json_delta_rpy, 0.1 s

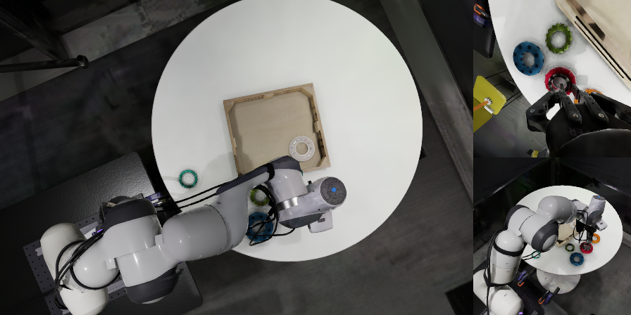R 624 -112 54, -17 -10 -98, 83 53 -20, 26. Camera 475 32 1387, 3 6 -100, 91 -40 0

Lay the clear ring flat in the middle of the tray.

{"arm": {"position": {"x": 0.3, "y": -0.7, "z": -0.4}, "rotation": {"roll": -0.2, "pitch": 0.1, "yaw": 0.0}}}
